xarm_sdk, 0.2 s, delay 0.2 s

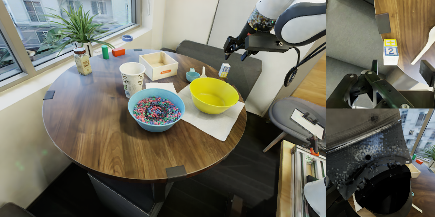R 486 -229 119, 23 -33 -92, 83 56 1, 66. Camera 413 503 404, 34 -66 -67, -84 -53 9
arm.set_servo_cartesian([486.0, -229.1, 118.8, 179.6, 23.7, 124.0])
arm.set_gripper_position(644)

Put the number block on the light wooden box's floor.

arm.set_servo_cartesian([488.3, -243.3, 112.5, 179.7, 25.0, 121.4])
